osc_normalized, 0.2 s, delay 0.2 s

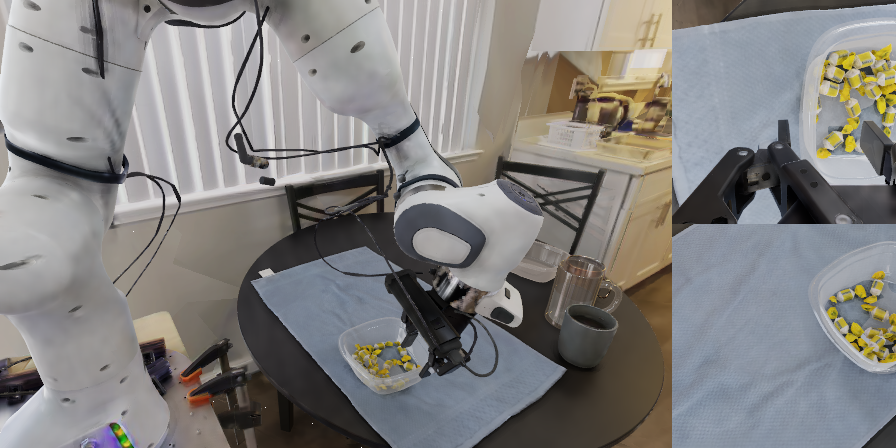R 456 -157 103, -11 31 -94, 14 95 29, 55. Camera 51 -501 582, 51 76 -40, 83 -56 1

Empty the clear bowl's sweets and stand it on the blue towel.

[0.003, 0.021, -0.098, -0.006, 0.005, 0.005, -0.11]
